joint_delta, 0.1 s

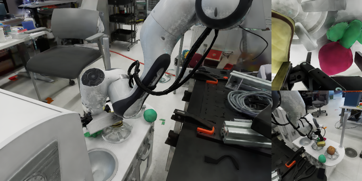R joints -3 98 13 -48 -67 151 83, 727 42 22, 31 -27 -91, 52 85 -7, 78. Camera 291 522 598, 36 -76 -54, -90 -43 0

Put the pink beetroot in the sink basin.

R506526507545508493484460
